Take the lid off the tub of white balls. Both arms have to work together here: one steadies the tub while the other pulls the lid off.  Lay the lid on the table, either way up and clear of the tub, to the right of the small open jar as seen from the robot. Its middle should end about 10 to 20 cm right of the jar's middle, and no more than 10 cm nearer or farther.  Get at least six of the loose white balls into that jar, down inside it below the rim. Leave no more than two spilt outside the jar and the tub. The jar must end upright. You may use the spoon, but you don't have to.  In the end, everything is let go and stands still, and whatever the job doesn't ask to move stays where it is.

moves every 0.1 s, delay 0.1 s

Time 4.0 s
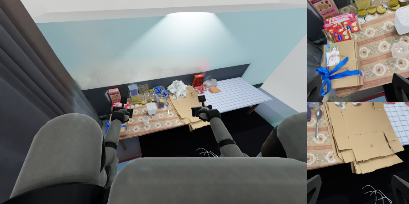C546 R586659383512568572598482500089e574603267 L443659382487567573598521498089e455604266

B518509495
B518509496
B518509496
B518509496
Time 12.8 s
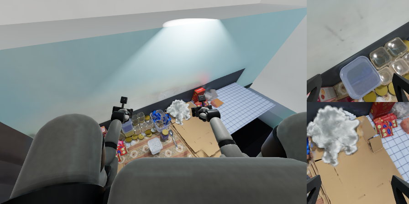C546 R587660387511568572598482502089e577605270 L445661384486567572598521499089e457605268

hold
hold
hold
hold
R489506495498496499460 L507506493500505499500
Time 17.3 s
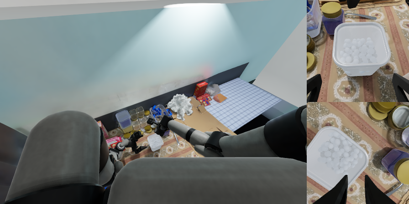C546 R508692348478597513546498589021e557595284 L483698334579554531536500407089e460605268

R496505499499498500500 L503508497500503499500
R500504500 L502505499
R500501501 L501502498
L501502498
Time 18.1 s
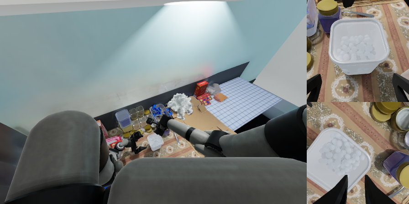C546 R507689350478597512544499590021e557592286 L483696336579553529534500406089e460603270

hold
hold
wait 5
R501504503 L503514501
R502508505 L506526501499500502500
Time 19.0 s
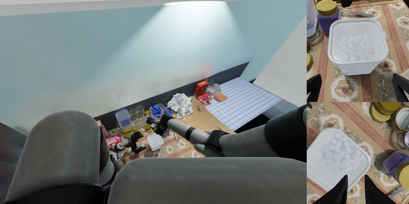C546 R507689350478597512544499590021e558593287 L484697335580554528533500406089e460605270

R502509504 L505524503500500500500
R504512503499501499500 L504529505
R504513503 L505533504500499502500
R503510504 L504527505501500499500
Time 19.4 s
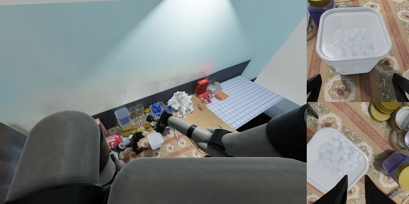C546 R504686351478597511543499590021e558594287 L484700334579555527533499405089e459606270

R503510504 L503530506
R503510503 L501521505
R504512503500501500500 L507524505501501499500
R502510503 L511524507
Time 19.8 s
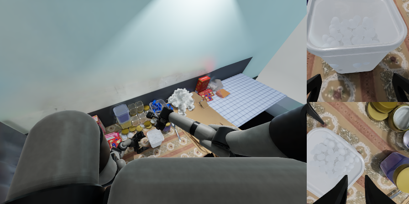C546 R506675350479597511545499590021e561588285 L486696333580554527532499405089e460602269

R502510504 L514524508
R503509502 L509519506
R503508501 L508512506
R501506501 L509507507
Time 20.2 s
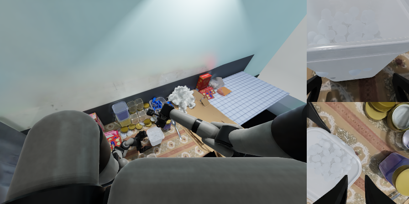C546 R507673354479597512545499589021e564590289 L491698336581552525530499405089e462605272

R500503502 L511504508
R500502502500501500500 L511503507
R500502502 L508503506
R499502501 L505502505
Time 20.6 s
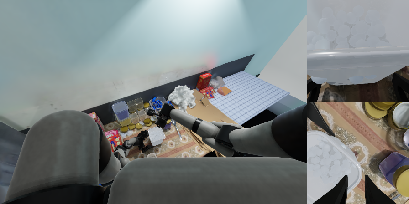C546 R508670356479597511545499589021e565587291 L495696340581553525530499405089e464603275

R499502502 L505502505
R499502502 L506502506
R500502503 L506503506
R500500503 L504502505
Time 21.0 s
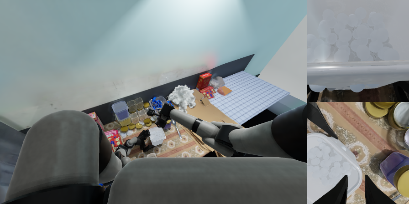C546 R509671356480597511545500589021e564587291 L498696340581553525530499405089e465603275

R499499503 L501501505
R498499502 L499501504500499501488
R498499502 L499501504500499501488
R498500501 L498501504500499501492
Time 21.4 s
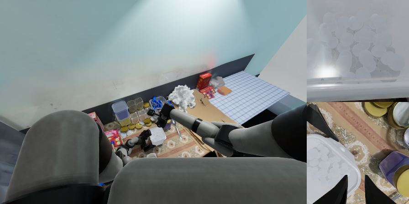C546 R509671357480597511546499589021e564587291 L499696341581553525530499404086e466603275

L498501503500499501492
L498501503500499500492
L498501503
L498501502
L498501502
L498501502
L499501502
L499501501
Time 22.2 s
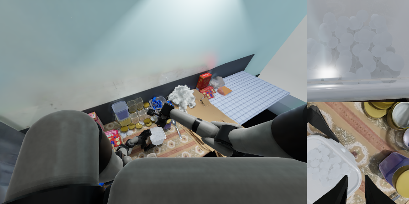C546 R509671357479597511546499589021e564587291 L499696341581553525530499405086e466603276

hold
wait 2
R504507501500498500500
R507512501500496500500
R509512500
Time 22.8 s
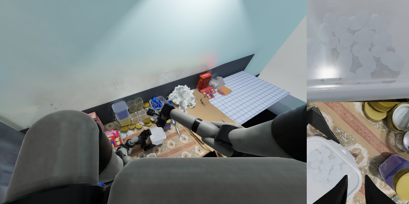C546 R508672357478597511544500590021e564587291 L499696341581553525530499405086e466603276

R506508501
R504507501
R504507500
R501505500
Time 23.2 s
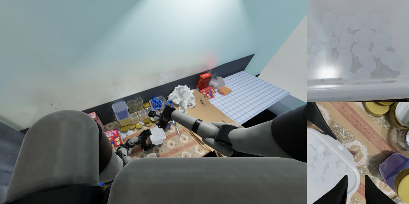C546 R510675357478597511543500590021e564587291 L499696341581553525531499405086e466603276

R500503501500500500479
R502503500500500500479
R502502501501500500490
R502502500501500499491
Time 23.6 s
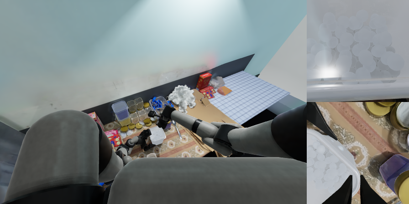C546 R510675357478597510542500591010e564587291 L499696342581553526531499405086e466603276

R502502500500500499491
R503501500
R502499500
R502496500
R501494500
R501493499
R501492500
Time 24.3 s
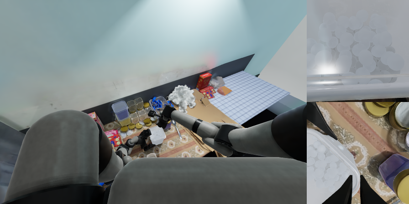C546 R510674357478597511542500591010e564587291 L498696342581553526531499405086e466603276

R502495500
R502499499
R502501498
R501501498
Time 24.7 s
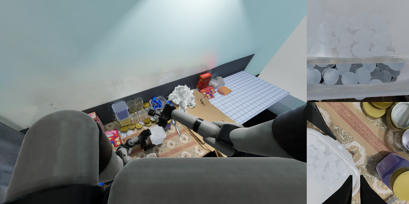C546 R510672358478597511542499591010e565587291 L498696342581553526531499405086e466603276

R501501498
hold
hold
hold
hold
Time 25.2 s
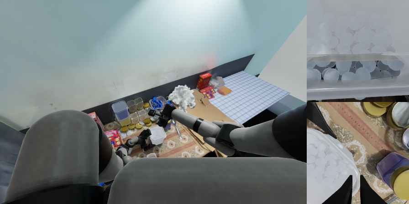C546 R510672358478597511542499591009e566586291 L498696342581553526531499405086e466603276

hold
R510496502 L500501500500500500514
R520491505 L500501501500500500505
R530492496501506499491 L488500497
R532496483501510499491 L477498493
R520502483500507500491 L481498494
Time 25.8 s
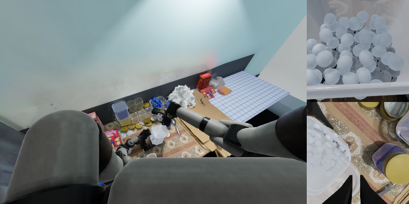C546 R517668357478597512546499589009e572586290 L497696342581553526531499405089e466603276

R520508477498508500491 L477495497
R522502476500511500491 L474489500
R525500470500512500491 L468486502
R527505465498512499491 L464484506
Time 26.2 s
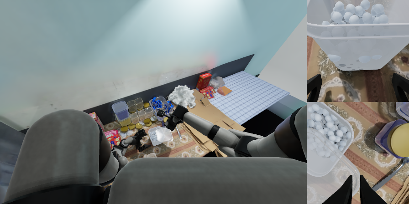C546 R524668349479597515556499583009e580591280 L488694341581552526531499405089e462602275

R528505466499513499491 L467483507
R525503466499513500491 L469481509
R524507466499512500491 L469481509e481481519
R525513466499512499491 L469482509e483483516
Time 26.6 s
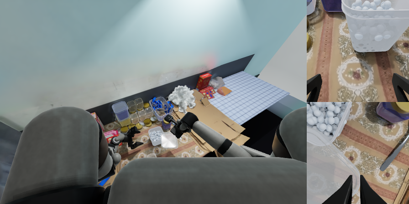C546 R534671336482597518570500572009e585599264 L475691341581553527532499405089e456601275

R522514469499511499491 L472484508e488490509
R514524477499507500491 L478487508
R509534484499505500491 L483491505
R509535489500504499491 L485493504
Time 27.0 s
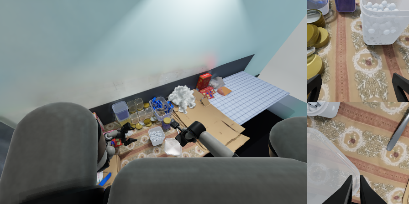C546 R541676326484597519578501563009e586603252 L465684345581552527531501405089e452597278

R505535494 L488498499
R500534500 L493500498
R500531501e491504506 L495500499
R500520502e494502505 L496501499
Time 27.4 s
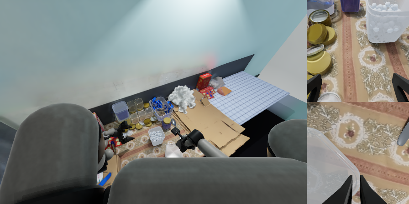C546 R543690323485597519579500561009e583605250 L461682346581553527532501405089e450598277

R499515504 L497501499
R498514506 L499502498
R499515503 L500502498
R500512502 L500502499
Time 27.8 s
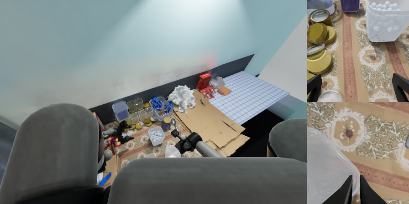C546 R543695325485597519580501560009e581604254 L461680348581552527531501405089e450596279

R500509504
R500505504
R500505504
R500507504
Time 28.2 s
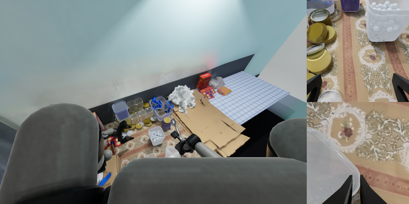C546 R543698325485597519580500560009e580604254 L461680348581553527531500405089e450596279

R500508503
R499506503
R499505503
R499503504
